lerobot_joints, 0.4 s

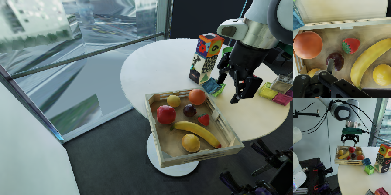R joints -45 -13 51 -141 16 133 -69, 456 50 182, 0 1 -100, -88 47 0, 87. Camera 322 446 498, 58 -39 -72, -55 -83 0
{"j1.pos": -45.4, "j2.pos": -12.9, "j3.pos": 51.0, "j4.pos": -141.5, "j5.pos": 15.8, "j6.pos": 132.7, "j7.pos": -68.5, "grip.pos": 100}

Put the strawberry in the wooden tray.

{"done": true}
